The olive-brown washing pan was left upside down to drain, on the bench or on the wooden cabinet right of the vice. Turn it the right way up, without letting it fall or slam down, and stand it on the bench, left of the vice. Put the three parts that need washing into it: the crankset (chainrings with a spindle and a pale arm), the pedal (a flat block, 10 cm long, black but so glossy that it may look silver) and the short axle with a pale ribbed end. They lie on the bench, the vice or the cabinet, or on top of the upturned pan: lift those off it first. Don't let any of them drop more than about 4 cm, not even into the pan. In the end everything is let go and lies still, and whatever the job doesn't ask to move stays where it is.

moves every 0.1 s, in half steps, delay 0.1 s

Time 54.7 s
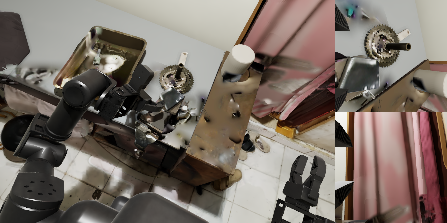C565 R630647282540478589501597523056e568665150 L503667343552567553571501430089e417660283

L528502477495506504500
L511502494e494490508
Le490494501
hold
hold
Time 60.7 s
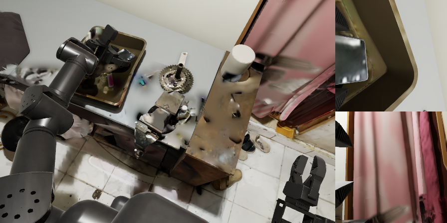C565 R630647282540478589501597523056e568665150 L463704417550571550570500429089e426636304

hold
hold
L490474489
L479448478
L469412467
L472394457502504499500
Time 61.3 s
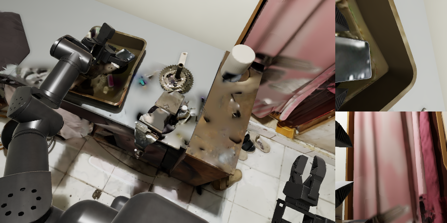C565 R630647282540478589501597523056e568665150 L460698413549572549571500429089e418636301

L530410453505520502500
L588438449506532506500
L627464444503540508493
L624474449503540509493
L627476450503540509490e543504521
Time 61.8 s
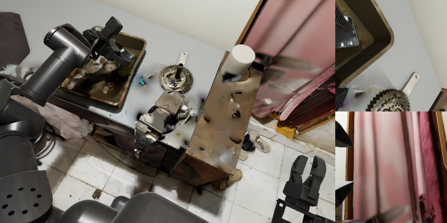C565 R630647282540478589501597523056e568665150 L475682401556573539553504416087e410632299

L627478450503538509493e550504522
L629476452505538507492
L627474450505540507495
L615478454503536508493
L603480461503532508495
